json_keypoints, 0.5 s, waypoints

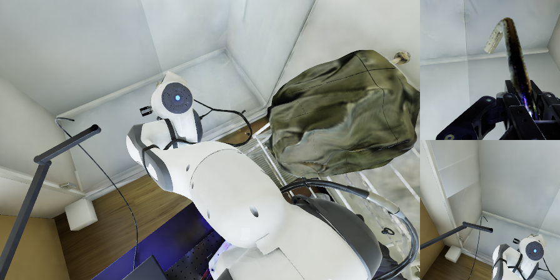R 595 -47 279, 54 0 -84, 19 97 12, 22. Camera 154 63 1000, 29 -23 -93, -62 -78 0
{"arm": {"points": [530.0, -47.0, 379.9, 591.0, -67.2, 276.4, 598.9, -25.8, 281.7]}}

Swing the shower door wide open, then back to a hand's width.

{"arm": {"points": [546.9, -57.7, 380.4, 608.5, -89.5, 276.5, 617.6, -21.6, 284.0]}}
